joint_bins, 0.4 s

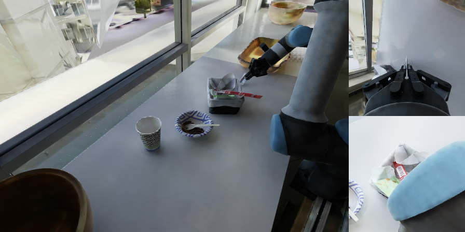R joints -246 -69 109 -106 -51 -35, 454 -308 50, 45 54 -71, -45 -54 -71, 4. Camera 106 576 561, 54 -52 -66, -72 -69 -4

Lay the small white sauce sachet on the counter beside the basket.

128 128 128 127 128 128 57
